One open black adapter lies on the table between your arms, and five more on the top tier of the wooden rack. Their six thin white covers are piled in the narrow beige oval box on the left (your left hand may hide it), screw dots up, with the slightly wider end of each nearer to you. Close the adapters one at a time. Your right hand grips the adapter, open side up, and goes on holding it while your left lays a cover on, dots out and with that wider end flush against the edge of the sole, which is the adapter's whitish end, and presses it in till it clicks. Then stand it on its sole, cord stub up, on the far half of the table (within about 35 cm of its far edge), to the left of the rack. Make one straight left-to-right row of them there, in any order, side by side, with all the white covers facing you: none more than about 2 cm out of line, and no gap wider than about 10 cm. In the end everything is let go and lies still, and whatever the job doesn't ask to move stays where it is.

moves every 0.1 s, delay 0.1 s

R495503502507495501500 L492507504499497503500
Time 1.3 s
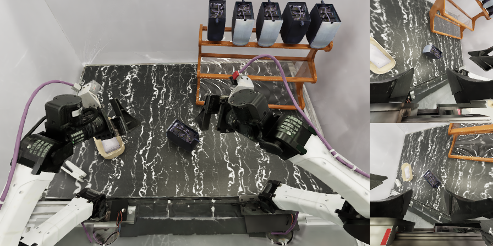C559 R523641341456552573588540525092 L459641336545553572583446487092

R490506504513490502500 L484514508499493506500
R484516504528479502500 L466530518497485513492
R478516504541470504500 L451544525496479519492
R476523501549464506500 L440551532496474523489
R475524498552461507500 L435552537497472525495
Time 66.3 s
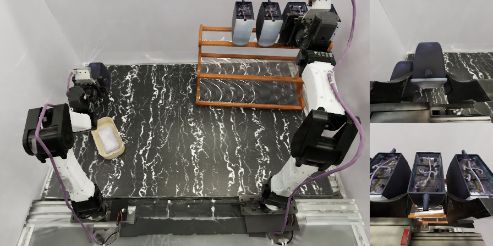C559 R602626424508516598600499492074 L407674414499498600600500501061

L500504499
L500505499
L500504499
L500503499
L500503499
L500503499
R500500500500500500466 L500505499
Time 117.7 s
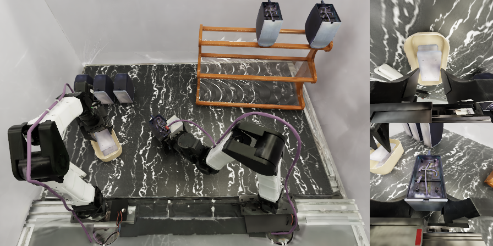C559 R482698356435525572574499568061 L416696357489598518585500552059

R501502500 L557449503496484498490
R501502500 L566459509496483498490
R501502500 L569471513495483498490
R501502500 L569485515494485498490
R501502500 L568492516495486499490
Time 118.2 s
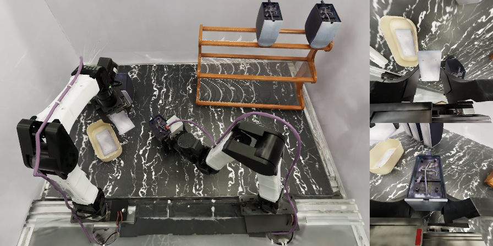C559 R482698356435525572574499568061 L441677365491598518580497560059

R501502500 L562497508497488499490
R501502500 L557500501499490500490
R501502500 L546503487498493501490
R501502500 L540503481498495501490
R501502500 L532504480499497502490
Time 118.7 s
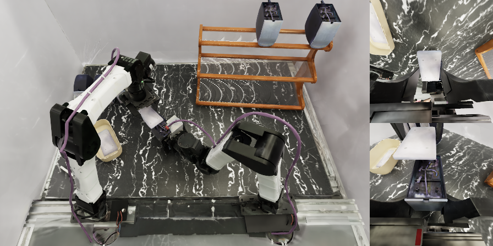C559 R482698356435525572574499568061 L467676368492599515575496566059

R501502500 L527504481499497502490
R501502500 L517504486499498502490
R501502500 L509504490499498502490
R501502500 L501504495499498503490
R501502500 L497504497499498503490
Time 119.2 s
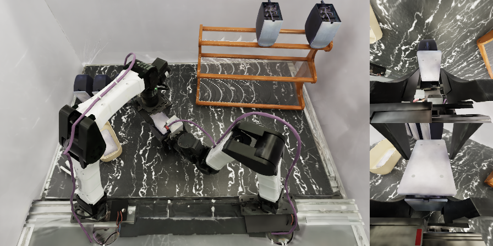C559 R482698356435525572574499568061 L477676362493599515574496567059

R501502500 L496504497499499503490
R501502500 L497503497499500503490
R501502500 L497503497
R501502500 L497503496
R501502500 L497502497
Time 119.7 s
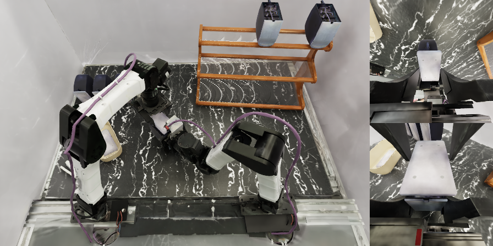C559 R482698356435525572574499568061 L477677362492599514573496568059

R501502500 L497502497
R501502500 L498502498
R501502500 L499502498
R501502500 L499502498
R501502500 L499501499
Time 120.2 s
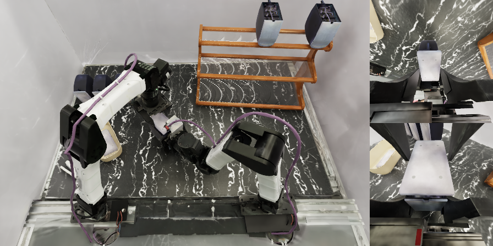C559 R482698356435525572574499568061 L477677362490598514574497568059

R501502500 L499501499
R501502500
R501502500
R501502500
R501502500 L500503498499499500490
R501502500 L501505496
R501502500 L501508497498499501490
R501502500 L502509498498499501490
R501502500 L503508501498500501490
R501502500 L502510501498500501490
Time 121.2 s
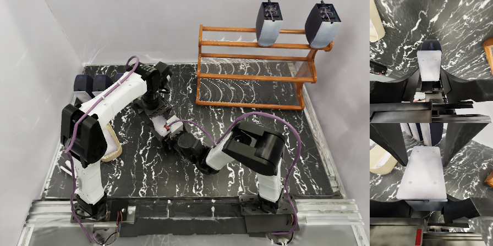C559 R482698356435525572574499568061 L476680361489599512573501568059

R501502500 L500518498495500502490
R501502500 L498527493492501503490
R501502500 L496534489490501504490
R501502500 L493540486488501506490
R501502500 L491545482485501508490
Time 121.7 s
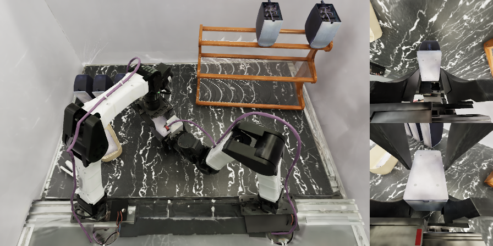C559 R482698356435525572574499567061 L477682361489599511573500568059

R501502500 L489549479483501510490
L489548480484501510490
L489547480484501510490
L492533485488500507490
L495520491493500504490
R501502500 L498508496497500501490
L501495501501500498490
L500497499
L500498499
L500501499499500499490
L500504499
L500504499
L500504499
L499504498
L499504498
L499504498
L499504498
L499504498
L499504498
R501501500500500500526 L499504498498500500532
R501501500500500500526 L499503498498500500532
R501500499500500500524 L499503498498500500529
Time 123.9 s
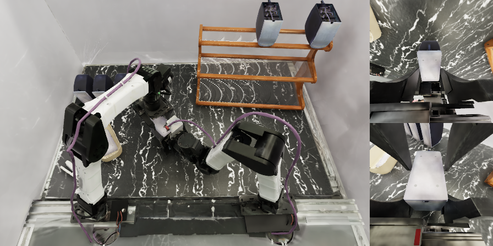C559 R483701355436529571574498568073 L477682361489599511573501568075

R494484503503500506500
R495470498505500510500 L502502500498500498500
R502466491506500511500 L503504500497500497500
R515461479506501512500 L506506497492501492500
R523454470507501512500 L509508495488503487500
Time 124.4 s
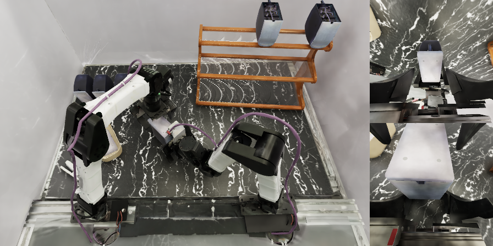C559 R488707351438538569573495568086 L477684360489599508573502568090

R534452469506502510500 L509509496485503482500
R540450473505503508500 L509508497483503479500
R545446489503505507500 L508511499484503479500
R548446502501506504500 L507513499485502481500
R542436522502509505500 L506512499488502484500
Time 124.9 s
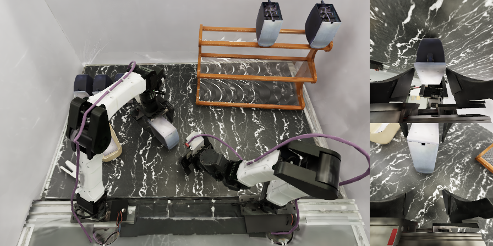C559 R506698337437538568571492570086 L477690360506599490573503569090

R540432536502512506500 L506511499490501487500
R535428544503513506500 L506506499494502490500
R529420547505512507500 L505503499497502493500
R529414549507512508500 L505500500499502494500
R531411549509512508500 L504498501500501495500
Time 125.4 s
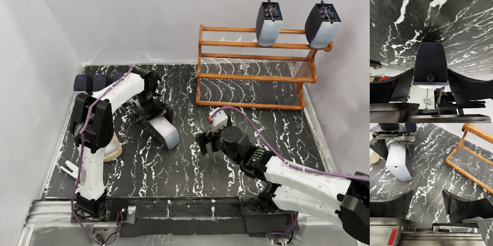C559 R524678350451538578584495555086 L478694359515597479573504568090

R533410549510512507500 L503497501500501496500
R534409549511513507500 L503497502500501497500
R535408550512513506500 L502497502500501497500
R535409552513513506500 L502497502500501497500
R539411554513514505500 L502497502500501497500
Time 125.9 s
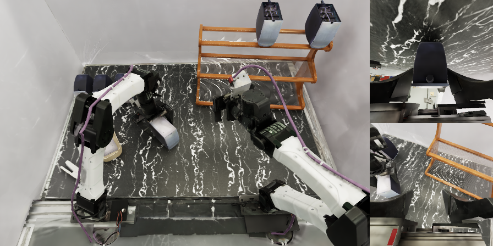C559 R540654368468535588594497535086 L478695359516596479573503568090

R542411555515515505500 L502497502
R546417557515516504500 L502497502
R549422557515516503500 L502497502
R552425559515517502500 L501497502
R553425559515518501500 L501498501
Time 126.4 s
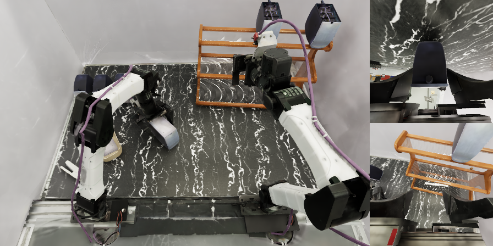C559 R558635389489533594599497512086 L479694359518596478574502568090

R548426554516516501500 L500499500
R544428548517514501500
R533438533517511500500
R524445522516508500500
R514453511515505500500
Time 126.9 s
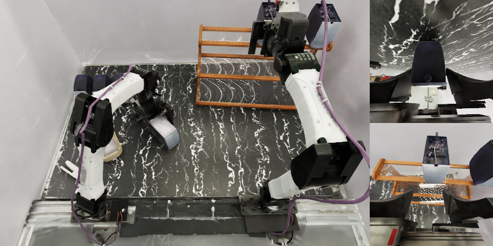C559 R574624407505531595600497496086 L479694360518596478574501568090

R509454507515503500500
R507455505515503500500
R507455505516503500500
R506454506516503500500
R508454506516503500500
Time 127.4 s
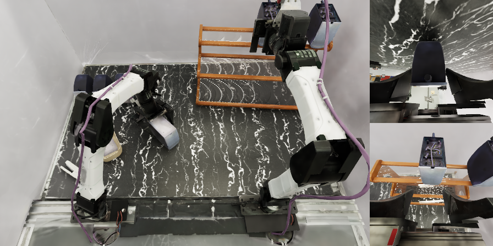C559 R575623407506532595600497494086 L479694360518596478574501568090

R506456506516502500500
R504464506514501500500
R503474505511501500500
R501481503508500500500
R500485501506500500500
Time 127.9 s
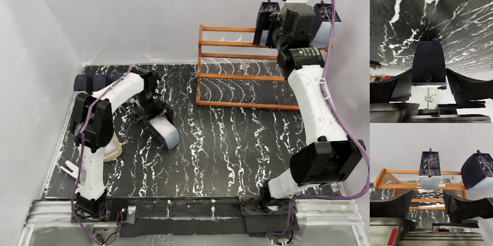C559 R576616409508523597600498492086 L479694359518596478574501568090

R500489500504500500500
R500493499
R500495498
R500497498
R500499497
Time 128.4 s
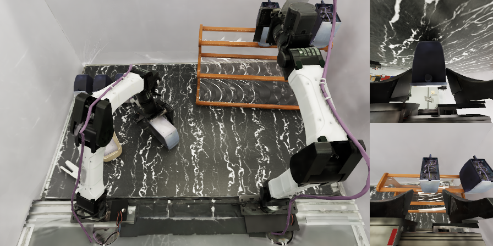C559 R577613410509518598600498492086 L479694359518596478574501568090

R500500498
R500501498
R499503499
R500504500
R499504500
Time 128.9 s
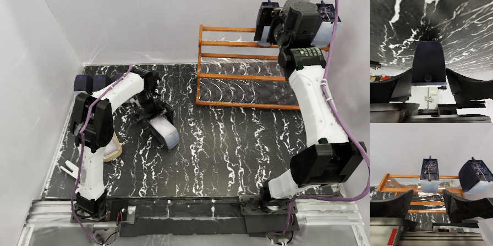C559 R577611409509517598600498492086 L479694359518596478574501568090

R499504500
R500504500
R500504500
R500504500
R500504502 L500499500500500500460
R500504503500500500500 L500499500501500500460
R501506506501499500500 L500499500500500500461
R501508509502499501500 L499499500500500500481
R502512512 L499492500501500501481
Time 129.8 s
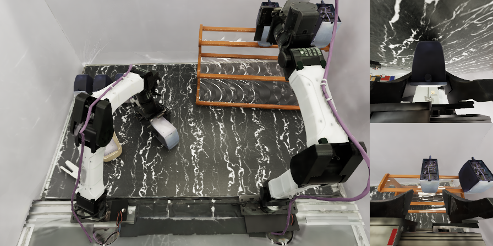C559 R577611409509517598600498491086 L479694359518596478574501568061

R502518515 L499485500503500501481
R500520519 L497465501509502505490
R499521522 L495446501516504508490
R498523526 L490426507527506514490
R499526527 L488410510536508516490
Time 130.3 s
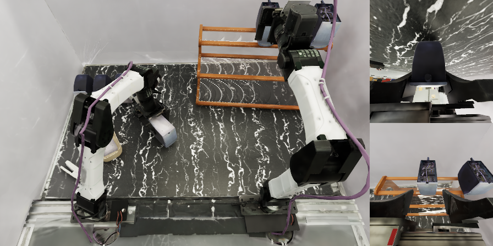C559 R578613412510514598599498490086 L477691362510598485575502566061

R499526527499498500493 L487414523545510516490
R499524526499498500493 L485427537550511515490
R498523525499498500490 L483446549552511514490
R498522525499498500495 L483459560554512514490
R499521524500498500495 L485464563555512515490
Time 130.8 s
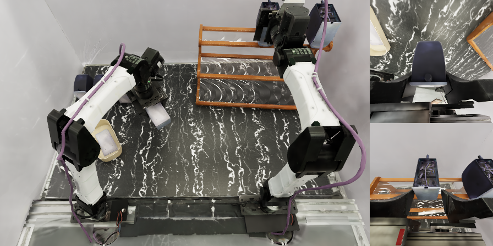C559 R579619419510516598599498490077 L473667368495595531584488552061

R499518524 L488458565557513514490
R499513520501498500500 L491448564558513512490
R499511517 L492439563560512510490
R498507513 L491433560559510509490
R498503511 L490430558558508508490
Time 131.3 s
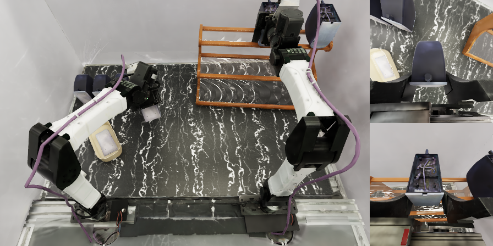C559 R579625424511518598599498490074 L466669378490573568595487528061

R498502510 L487427555558506507490
R497502509 L485424552558505507490
R497502509 L482420549559504506490
R498503509 L481416546561504505490
R498503508 L481418543561505504490
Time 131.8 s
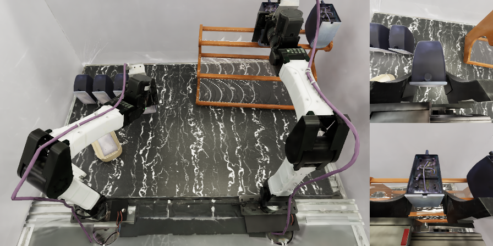C559 R579625425510517598599498490074 L463670388494548588599494510061

R499502505 L481421541560507504490
R499499502 L481433543556507503490
R499497500 L481445545551507503490
R500497499 L483460551544506502490
L485472554538505501490
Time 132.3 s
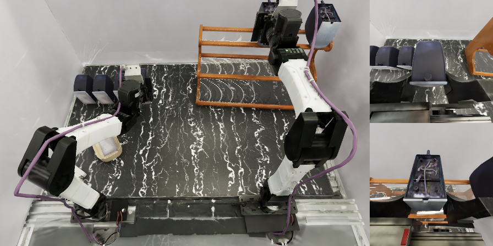C559 R579626427509517598600498492074 L457668397497523597600499504061

L487478551532504500490
L491475545528503499490
L498463533525502497490
L504448528526502496490
L506435526529502494490
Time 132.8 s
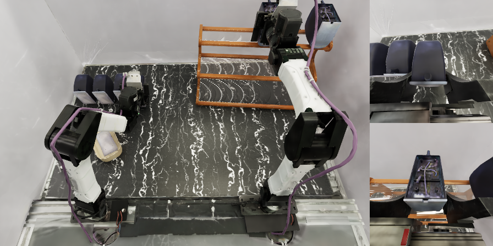C559 R579626427509516598600498492074 L450689407496526597600507502061

L506434525529502494490
L506435522528502494490
L505435520527501494490
L505433520527501494490
L504431520527501494490
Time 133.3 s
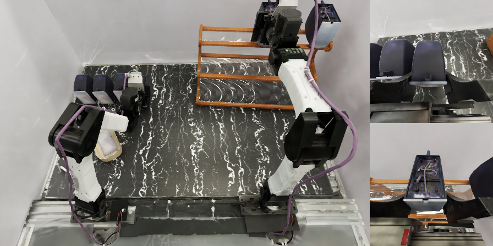C559 R579626427509516598600498492074 L451691409498525597600506500061

L504431520527501494490
L504431520527500494490
L504432519527500494490
L503438516525500494490
L502447511522500495490
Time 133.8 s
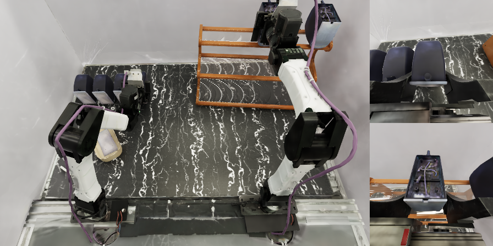C559 R579626427509516598600498492074 L451686412499519598600506500061

L501457507518500495490
L501464505515500496490
L502468504513500496490
L502472503511500497490
L501476502510500497490
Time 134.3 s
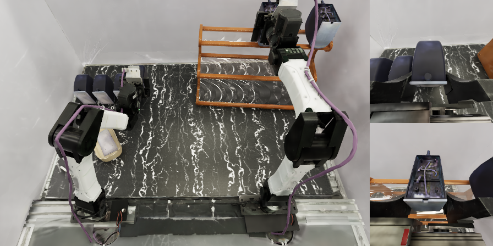C559 R579626427509516598600498492074 L452679414499509600600504500061

L501481501508500498490
L501485501506500498490
L501491500503500499490
L500496499
hold
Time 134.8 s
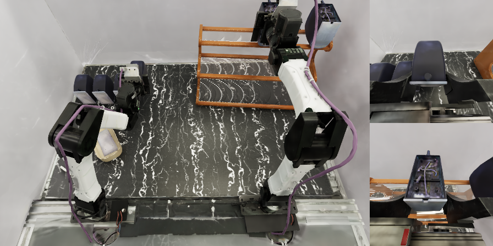C559 R579626427509517598600498492074 L452674415500502600600501500061

hold
hold
hold
L500504499
L500505499
